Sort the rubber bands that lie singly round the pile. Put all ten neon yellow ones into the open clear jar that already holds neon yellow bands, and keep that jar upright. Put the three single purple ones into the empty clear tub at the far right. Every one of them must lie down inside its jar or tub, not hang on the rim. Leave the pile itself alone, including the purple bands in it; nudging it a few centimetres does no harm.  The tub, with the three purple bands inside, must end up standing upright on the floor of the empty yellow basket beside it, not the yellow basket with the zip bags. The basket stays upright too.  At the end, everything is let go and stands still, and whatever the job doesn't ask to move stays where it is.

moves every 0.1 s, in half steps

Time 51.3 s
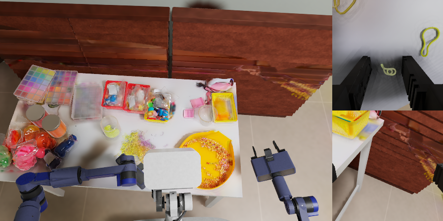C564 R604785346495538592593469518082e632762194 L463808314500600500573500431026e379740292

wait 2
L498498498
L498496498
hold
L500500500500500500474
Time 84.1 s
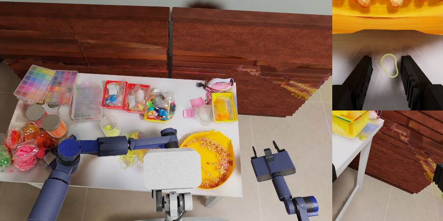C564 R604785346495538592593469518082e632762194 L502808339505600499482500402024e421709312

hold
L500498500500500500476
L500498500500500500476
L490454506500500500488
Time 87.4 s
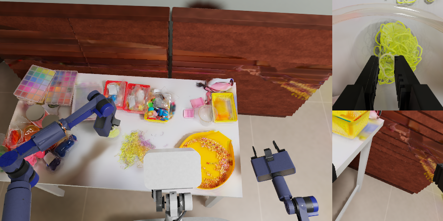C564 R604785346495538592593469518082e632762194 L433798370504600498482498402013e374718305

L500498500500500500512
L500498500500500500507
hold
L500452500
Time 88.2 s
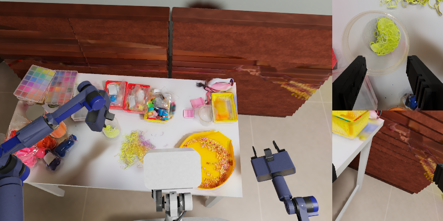C564 R604785346495538592593469518082e632762194 L429774366504600499482499402039e366710305

L435432439500500500516
L427440435500500500507
L429440435
L458466462
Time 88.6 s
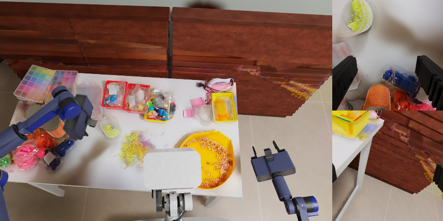C564 R604785346495538592593469518082e632762194 L417762354505600498482499402050e351707297

L486492491
hold
hold
R458474504496494496461
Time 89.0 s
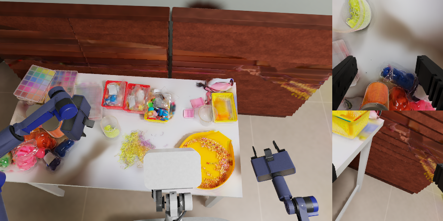C564 R603784346494539592593468519076e631762196 L415761353505600498482499402050e350707296

R418450506492486492461
R403436510492484490474
R403438510491486488491
R403436510490486490500
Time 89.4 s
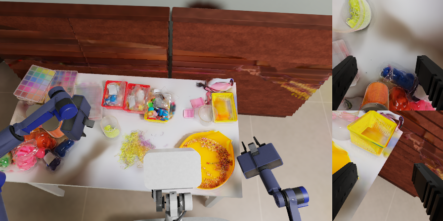C564 R583773347488547588587463532045e623769208 L415761353505600498482499402050e350707296

R403434510490484492500
R403436510492484490500
R403436510492484490500
R444460505496492496500
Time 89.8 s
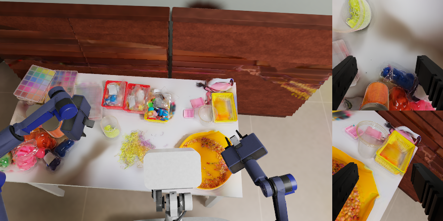C564 R565762349483553583581459543044e611774225 L415761353505600498482499402050e350707296

R484484503
hold
hold
hold
R496504502498498500500e500500506
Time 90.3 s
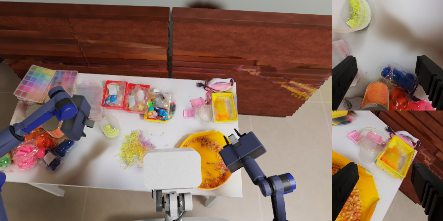C564 R563759349482553583580459543044e608774228 L415761353505600498482499402050e350707296

R486514509496496500500e495502516
R467528518492492500500e487502527
R449540524488486499500e480502543
R431546529484482499500e475500555
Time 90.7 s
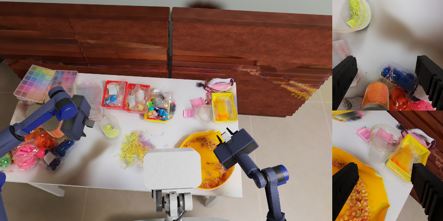C564 R555767353476559577576462552044e605775234 L415761353505600498482499402050e350707296

R413552530482478497500e471498569
R397554529482472495500e467494575
R385556525480466495500e464488582
R375554516480462493500e462482590
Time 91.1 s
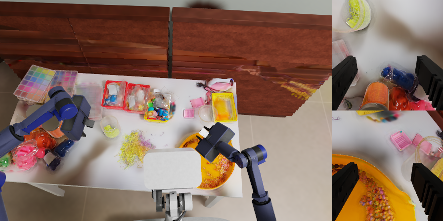C564 R533780359464571560561469573044e598773251 L415761353505600498482499402050e350707296

R369550508480460489500e458476594
R370548498481458485500e455468598
R376544490481454481500e455460598
R389540483483454479500e456452596
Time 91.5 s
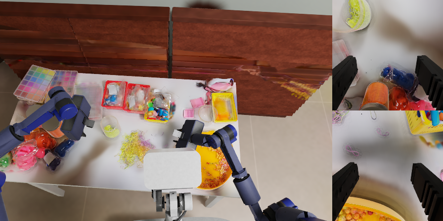C564 R506791357458583535530476592044e589766271 L415761353505600498482499402050e350707296

R405538478485456477500e458446592
R425536476487456473500e458442588
R445532477487458469500e458436582
R465528480489462469500e460432576
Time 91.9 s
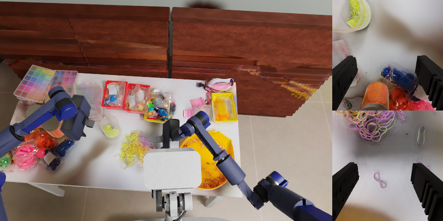C564 R492800352468594514495484599044e581753288 L415761353505600498482499402050e350707296

R485524487491466470500e465434566
R502520494493470470500e467434559
R512512501493474472500e472438551
R520508505495480474500e474442541
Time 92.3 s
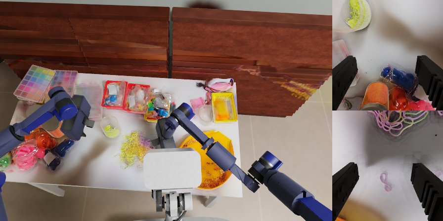C564 R493804351488599503472494596044e575740300 L415761353505600498482499402050e350707296

R524504509497484478500e478450533
R524502509497488482500e483460525
R520498509497492486500e485470517
R512498505498496492500e492482510
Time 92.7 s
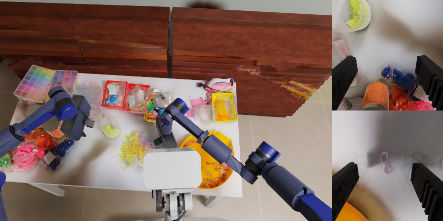C564 R497804352500600500464500593044e571733305 L415761353505600498482499402050e350707296

Re498494504
hold
hold
hold
hold
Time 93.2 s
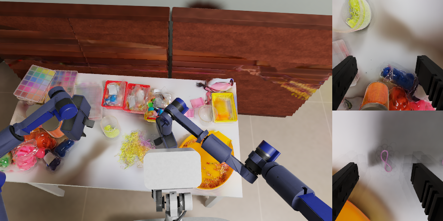C564 R498804352500600500464500593044e571732305 L415761353505600498482499402050e350707296

R498502500500500500477
R494506498500500500477
R494506498500500500488
R496504498
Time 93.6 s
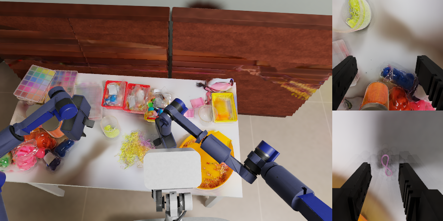C564 R497805352500600500464500593022e570732305 L415761353505600498482499402050e350707296

R498504498
R496506498
R496508498
R498506498
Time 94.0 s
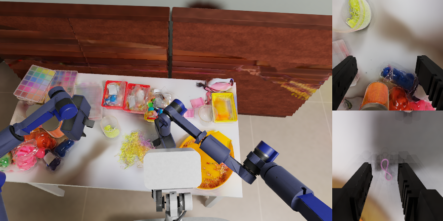C564 R496806352500600500464500593021e570732305 L415761353505600498482499402050e350707296

R500504500
R500506500
R500506500
R500506500
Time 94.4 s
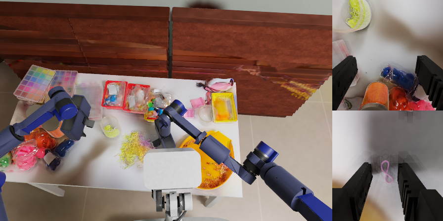C564 R496807352500600500464500593021e570732305 L415761353505600498482499402050e350707296

R500506500
R500506500
R500506500
R500506502
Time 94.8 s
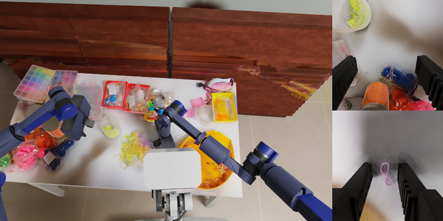C564 R496808352500600500464500593021e569732304 L415761353505600498482499402050e350707296

R500506500
R500506500
R500500500
R500500500
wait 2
R500500500500500500479
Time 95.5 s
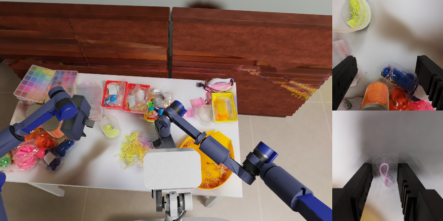C564 R496808352500600500464500593015e569732305 L415761353505600498482499402050e350707296

R500500500500500500479
R510456506500500500491
R519410515500500500494
R513436513500500500494
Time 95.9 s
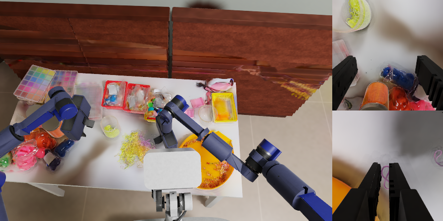C564 R498800352500600499463501593006e571731306 L415761353505600498482499402050e350707296

R504484504500500500494
hold
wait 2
R527490521e516498509
R595464574498500498494e555488529
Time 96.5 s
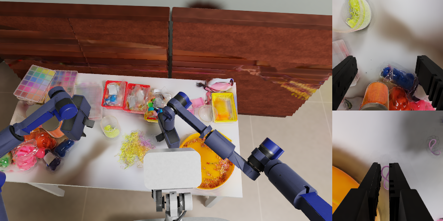C564 R500797354500600499463501593006e573730308 L415761353505600498482499402050e350707296

R670430628e596472548
R709398648e618460554
R700392627504504502494e612458543
R637420578e579470526
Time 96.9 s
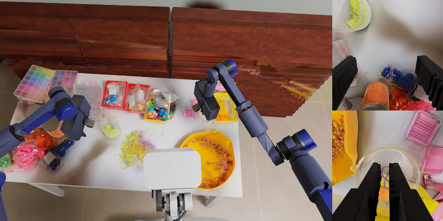C564 R539778382500600499464501593006e595723317 L415761353505600498482499402050e350707296

R557468531e532486509
R508494504
hold
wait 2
R498532504e494510494
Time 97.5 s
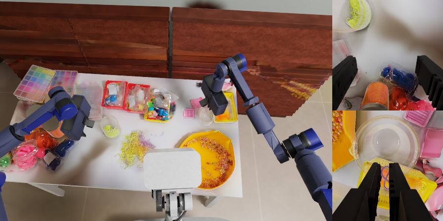C564 R546774385500600500465500594006e599721319 L415761353505600498482499402050e350707296

R494602510e483534481
R496656504e473552469
R498632494e479546471
R498558492e491520488
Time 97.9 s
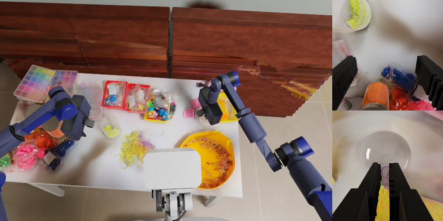C564 R546800385501600499464501593006e595730314 L415761353505600498482499402050e350707296

R498510498
hold
hold
hold
hold
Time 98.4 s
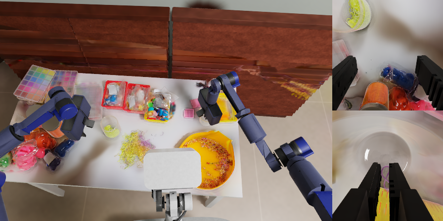C564 R546800386500600500464500593006e594730314 L415761353505600498482499402050e350707296

R500500500500500500515
R500500500500500500515
R500500500500500500509
hold
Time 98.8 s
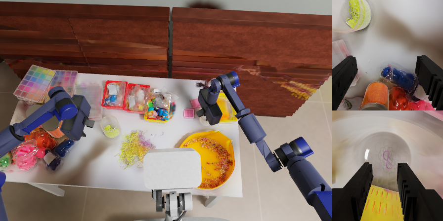C564 R546800386500600500464500593020e595729314 L415761353505600498482499402050e350707296

R500450500500482500500
R500404500500466500500
R482388497502464500500
R466394488500464500500
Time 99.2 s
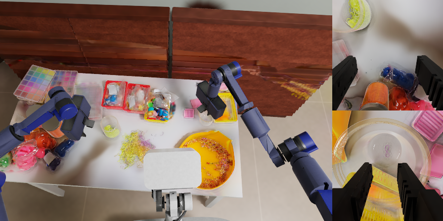C564 R544784385501600500447500585020e596725317 L415761353505600498482499402050e350707296

R437414479500462500500
R415432472500462500500
R445464481500478500500
R484488495
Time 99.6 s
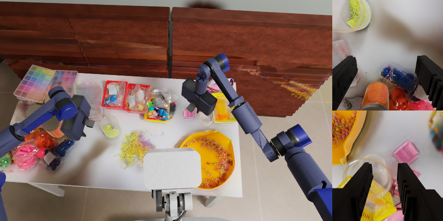C564 R530769380500600500428500569020e588718319 L415761353505600498482499402050e350707296

hold
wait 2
R484512495500498502500e494502498
R443540481498494504500e472498495
R400574463496490504500e446490492
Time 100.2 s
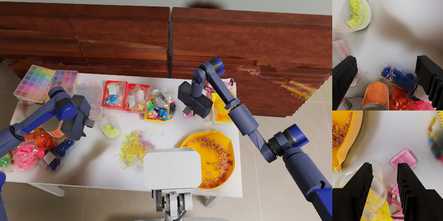C564 R523776378499600499426500567020e585717318 L415761353505600498482499402050e350707296

R370596448498490504500e427482487
R368604444500492504500e417478482
R386598451504494502500e415476478
R411582466506498500500e423476476
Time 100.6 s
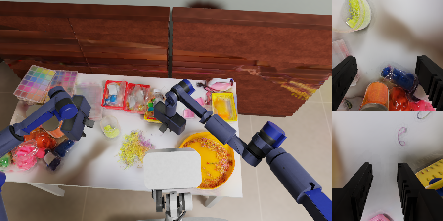C564 R500796368496600499423498564020e570714315 L415761353505600498482499402050e350707296

R441560481508500500500e437478479
R466532492506502500500e465486488
R488512499e484494493
hold
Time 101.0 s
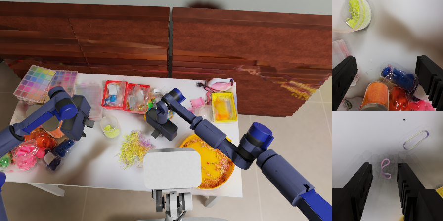C564 R491804366496600502424496564020e561711312 L415761353505600498482499402050e350707296

hold
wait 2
R502502502
R502506502
R502508502
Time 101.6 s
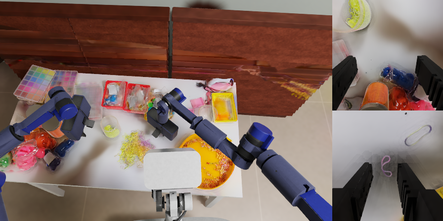C564 R492805366496600503424496565020e561711312 L415761353505600498482499402050e350707296

R502508502
R500506500
R500506500
R502506502
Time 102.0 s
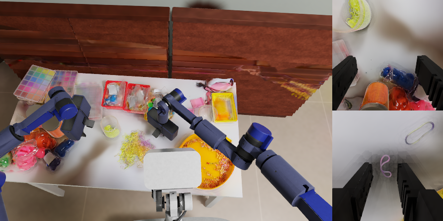C564 R492806367496600503424495565020e560711312 L415761353505600498482499402050e350707296

R502508502
R500508500
R500506500
R500506500
